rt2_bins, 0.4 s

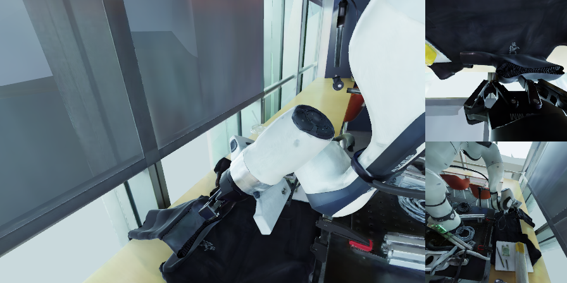R 596 251 144, 65 2 -76, -4 100 -1, 57. Camera 318 568 515, 56 -72 -41, -81 -58 -9

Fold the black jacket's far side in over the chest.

0 120 129 123 128 123 128 193
